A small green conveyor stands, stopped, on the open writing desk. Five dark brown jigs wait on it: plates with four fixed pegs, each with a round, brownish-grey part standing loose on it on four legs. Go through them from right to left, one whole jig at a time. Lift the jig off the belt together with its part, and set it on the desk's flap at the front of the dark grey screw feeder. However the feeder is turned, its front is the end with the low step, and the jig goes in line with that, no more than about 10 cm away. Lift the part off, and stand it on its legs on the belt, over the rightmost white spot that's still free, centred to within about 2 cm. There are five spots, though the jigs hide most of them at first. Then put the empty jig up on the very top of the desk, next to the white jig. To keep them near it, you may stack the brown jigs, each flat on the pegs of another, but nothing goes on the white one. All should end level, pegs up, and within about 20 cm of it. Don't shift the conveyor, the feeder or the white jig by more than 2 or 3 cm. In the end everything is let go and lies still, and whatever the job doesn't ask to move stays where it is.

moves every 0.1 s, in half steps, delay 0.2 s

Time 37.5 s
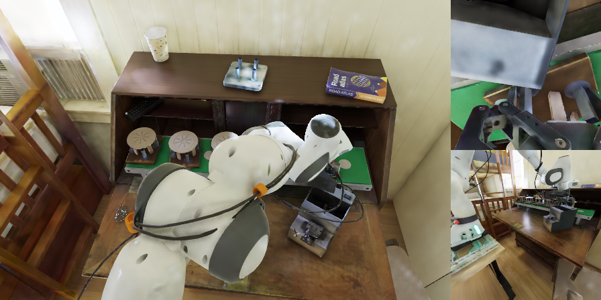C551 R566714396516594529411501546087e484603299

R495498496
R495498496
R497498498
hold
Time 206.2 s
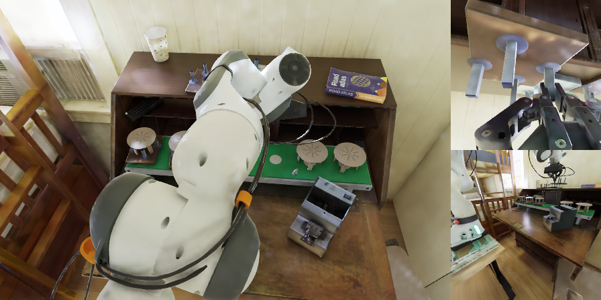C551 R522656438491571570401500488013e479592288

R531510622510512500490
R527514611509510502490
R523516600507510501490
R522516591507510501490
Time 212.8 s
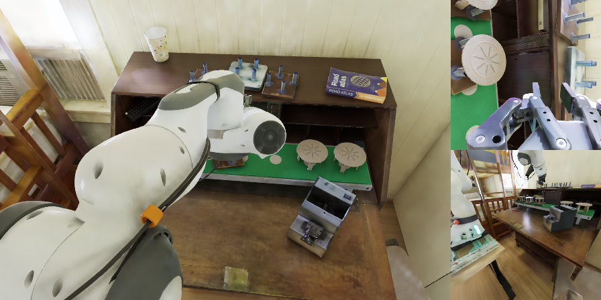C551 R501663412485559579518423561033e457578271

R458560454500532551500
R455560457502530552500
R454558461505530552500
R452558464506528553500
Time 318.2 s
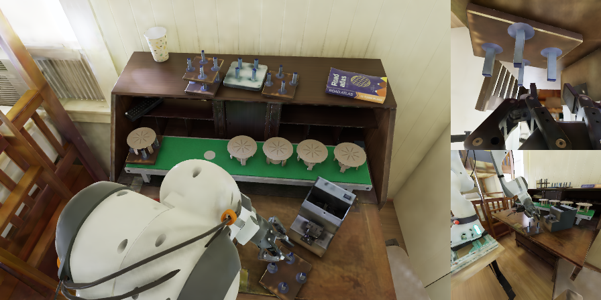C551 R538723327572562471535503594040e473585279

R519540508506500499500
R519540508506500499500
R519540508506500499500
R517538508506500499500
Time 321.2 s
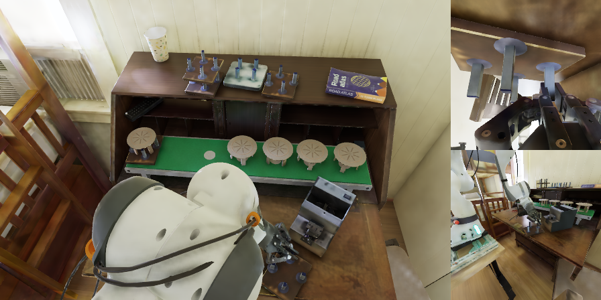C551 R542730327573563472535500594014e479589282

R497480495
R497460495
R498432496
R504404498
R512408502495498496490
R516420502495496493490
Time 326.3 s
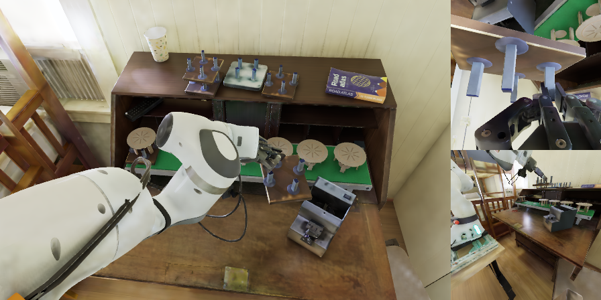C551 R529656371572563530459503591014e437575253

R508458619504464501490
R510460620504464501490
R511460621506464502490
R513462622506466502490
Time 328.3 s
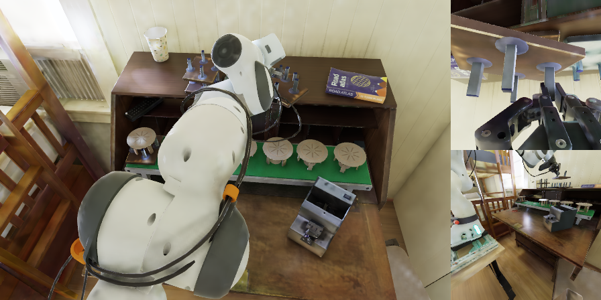C551 R527644443535566567411502545014e476591289

R533490623510480500490
R535492597510486500490
R536498587510488500490
R533502577510488500490
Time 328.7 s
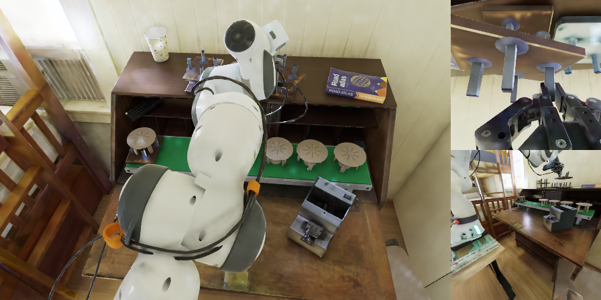C551 R527644457527566570406502535014e482602298

R532500572510488500490
R530500562510492500490
R530506546510496500490
R528510532510498500490
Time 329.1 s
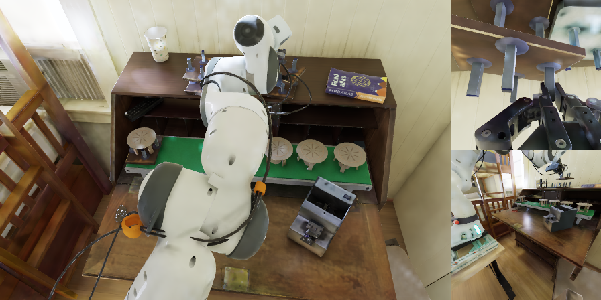C551 R528645466523566572404502529014e485612306

R525512523509500502490
R523512516507500501490
R520504513508500499490
R518504512508500499490
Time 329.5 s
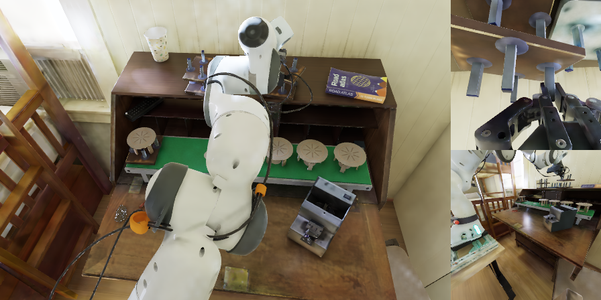C551 R529648469521566572404501527014e485618310

R517504511508500499490
R517506511508500499490
R517504511510500497490
R517500511510500497490
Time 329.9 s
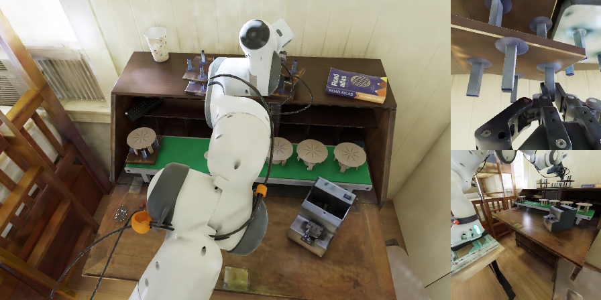C551 R530650469521566572404501527014e485619310

R517496511510502497490
R517496511510502497490
R517496511510502497490
R517496511510502497490
R518496509510502497490
R515496507508502499490
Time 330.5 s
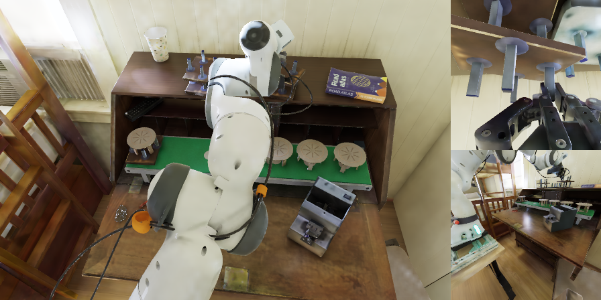C551 R530650470521566572404501527014e486619310

R509496505
R505496504
R500496503
R499496502
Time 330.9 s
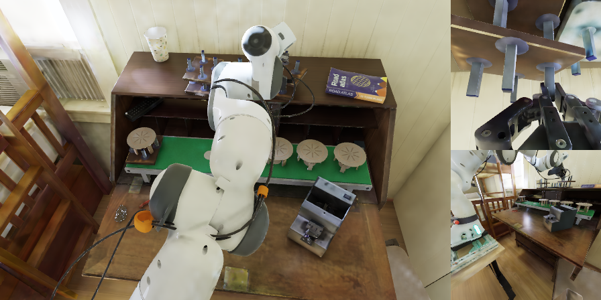C551 R532651471522563574404501527013e486620311

R499496502
hold
hold
hold
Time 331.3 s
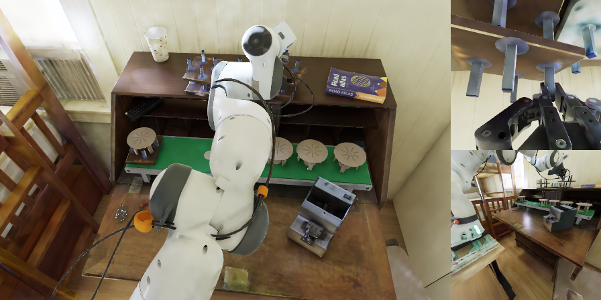C551 R532650471522563575404500527013e486620311

hold
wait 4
R498500499498500499520
R498500499498500499520
R495482483497500500520
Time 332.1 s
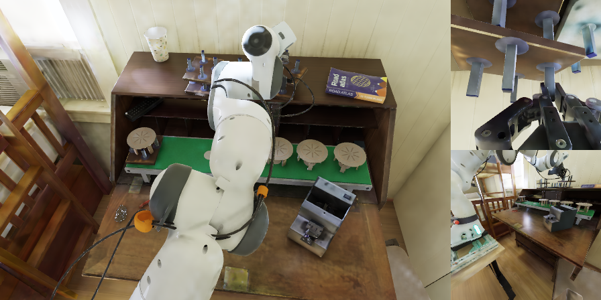C551 R532650471522563575404500528013e486620311

R492480465496500502511
R487480449492506514500
R481482437489512527500
R460482409486520537500
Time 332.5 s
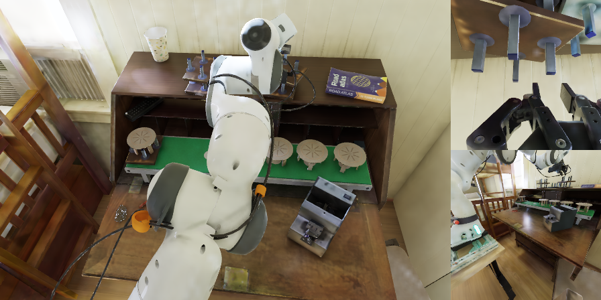C551 R532641471523559577404500528034e485618310

R440482386482524545500
R424500373481526546492
R419518367478526547492
R432542383477522535495
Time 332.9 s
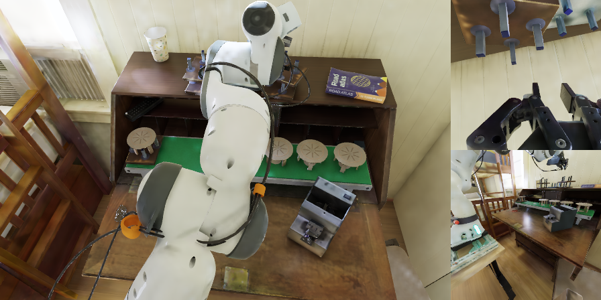C551 R529629465520561577408484536032e484609304

R433558385477524535500
R430566386480528538500
R442566403481522531500
R438564397482524532500
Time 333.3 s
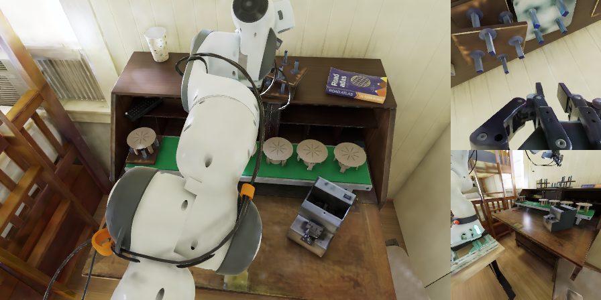C551 R520624454515566574417468546026e479596294

R435564392484528536500
R447564407485522529500
R442564403486526530500
R437568399487528533500
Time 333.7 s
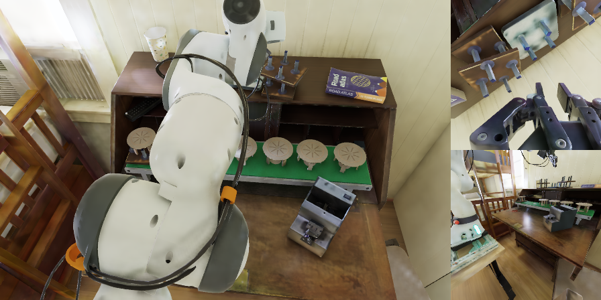C551 R512625446511570571429456555026e474589286

R449566413489524527500
R444568410490526528500
R439572406491530531500
R452568419490524525500
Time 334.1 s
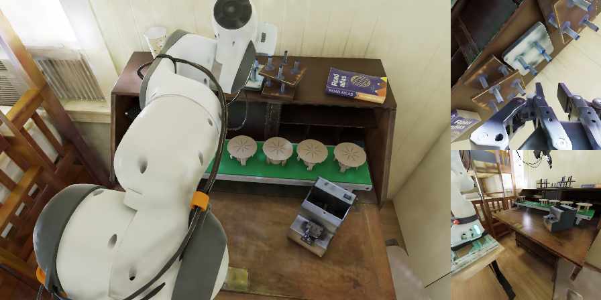C551 R505627438507572569442447562026e467584280

R449572413492526527500
R444576410492530532500
R458572421491526524500
R453578417492528527500
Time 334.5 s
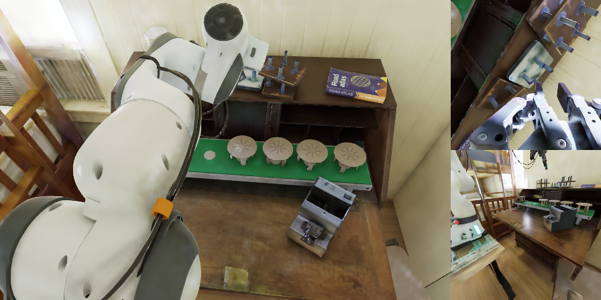C551 R497629431503573568458439567026e460580274

R449584413494530531500
R460578425493524525500
R458582424493526525500
R456584424495528529500
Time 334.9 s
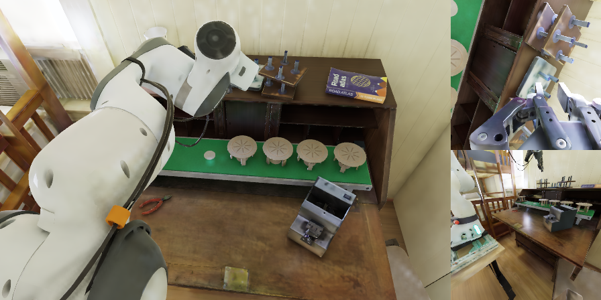C551 R490633425498572569476433570026e452578270

R446594424496530537500
R440600422496530540500
R441604423496528543500
R443604424496526543500
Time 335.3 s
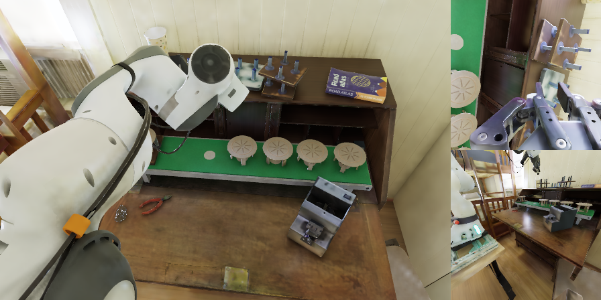C551 R482639419493570571497429570026e445576266

R448606428498524544500
R448608431498522544500
R447610438498518544500
R448612441498516544500
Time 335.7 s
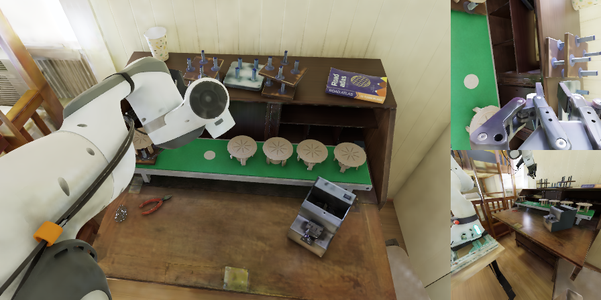C551 R473648413484565574524430567026e441576263

R445614446497512546500
R443614452497508549500
R439616462497504552500
R438618469498502554500
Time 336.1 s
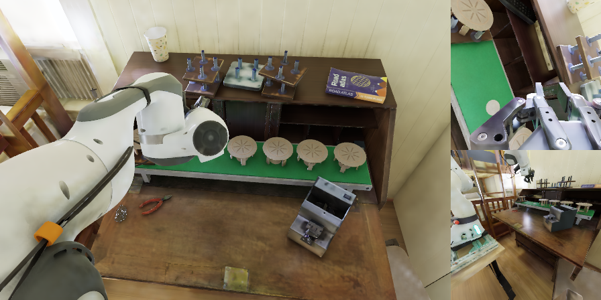C551 R466658409477558578546436561026e440576262

R439620477498498554500
R438622482496496556500
R436622490496494556500
R437620496495494557500
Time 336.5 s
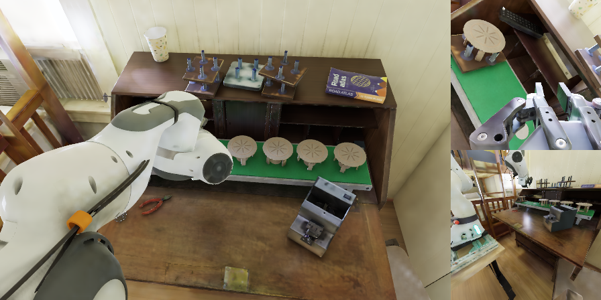C551 R459670407465549580563450559026e445576265

R435618505494492556500
R434614512492492555500
R446588513495492542500
R446580523495492539500
